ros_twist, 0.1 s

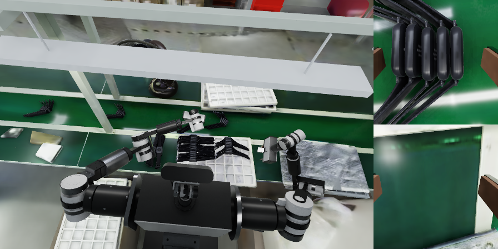R 413 -456 84, 29 1 -96, 96 -8 28, 74. L 642 -23 44, 42 -4 -91, -13 -99 -1, 74. Camera -176 0 1246, 55 2 -84, 8 -100 3

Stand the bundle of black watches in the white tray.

right_twist: {linear: {x: 0.066, y: 0.184, z: 0.122}, angular: {x: 0.26, y: -0.09, z: -0.69}}
right_gripper: {position: 0.074}
left_twist: {linear: {x: -0.031, y: 0.175, z: 0.140}, angular: {x: 0.00, y: 0.00, z: 0.00}}
left_gripper: {position: 0.074}
